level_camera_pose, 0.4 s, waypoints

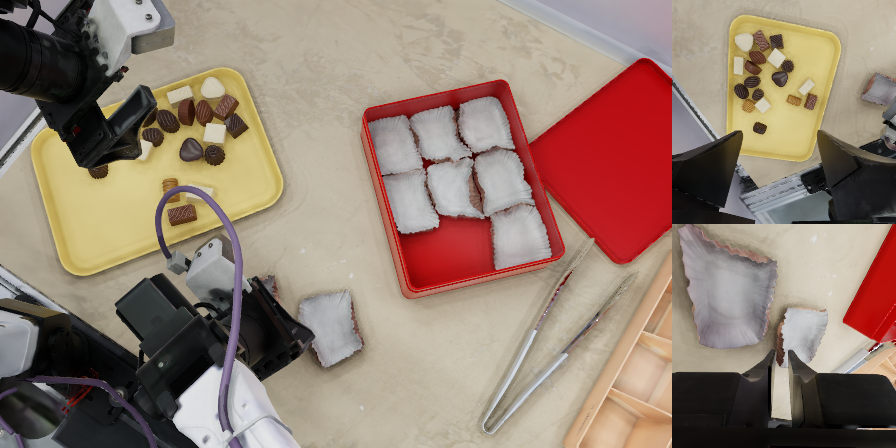R -48 713 58, 34 85 41, 75 -50 42, 13. L -238 572 280, 42 88 24, 52 -1 -85, 87. Camera 751, 0 96 27, 100 0 0
R488678265534585541575450542013 L440643320542588524552499415087

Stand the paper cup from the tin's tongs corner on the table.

R490660266535584541576449539019
